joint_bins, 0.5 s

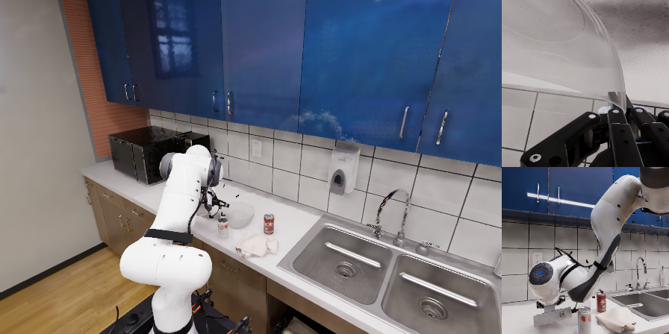R joints 26 43 13 -97 -99 134 113, 675 374 81, 80 -19 -57, 12 98 -17, 5. Camera -327 -530 856, 75 55 -37, 59 -81 0

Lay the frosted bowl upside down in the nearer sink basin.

113 76 132 100 175 137 34 0
